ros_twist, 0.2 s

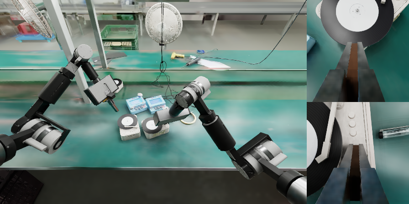R 605 -60 58, 42 13 -90, 30 -95 0, 0. L 658 191 100, -26 -44 -86, -86 51 0, 0. Base. Head 0 43. Camera 130 0 637, 74 0 -68, 0 -100 0

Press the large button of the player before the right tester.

right_twist: {linear: {x: -0.005, y: -0.003, z: 0.004}, angular: {x: -0.02, y: 0.01, z: -0.01}}
right_gripper: {position: 0.000}
left_twist: {linear: {x: 0.000, y: 0.000, z: 0.000}, angular: {x: 0.00, y: 0.00, z: 0.00}}
left_gripper: {position: 0.000}
cmd_vel: {linear: {x: 0.000, y: 0.000}, angular: {z: 0.00}}
head: {pan: 0.00, tilt: 0.00}
